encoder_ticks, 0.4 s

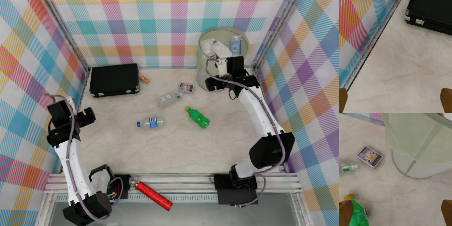R joints 10 89 87 -44 -2 -9, 426 -227 266, 69 15 -71, 30 -95 9, 87. L joints 25 50 59 -53 1 0, 235 415 253, 65 30 -70, 42 -91 0, 92. Camera -159 -1 970, 50 1 -87, 0 -100 -2
2163,3056,3041,1551,2030,1941,87,2338,2617,2724,1441,2056,2052,92

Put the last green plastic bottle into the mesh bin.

2212,3005,2950,1469,2008,1895,88,2338,2617,2724,1441,2056,2052,92
